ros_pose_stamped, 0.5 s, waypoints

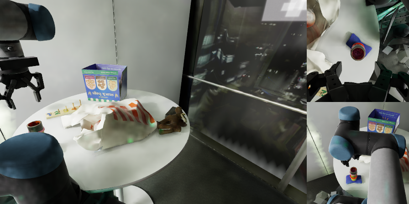R 233 -132 231, 0 0 -100, 18 98 0, 64. Camera -356 137 474, 34 -84 -43, -92 -39 3
pose: {position: {x: 0.2334, y: -0.1319, z: 0.2305}, orientation: {x: -0.089, y: -0.996, z: -0.001, w: 0.001}}
gripper: {position: 0.0637}

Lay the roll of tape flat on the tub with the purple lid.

finished: true
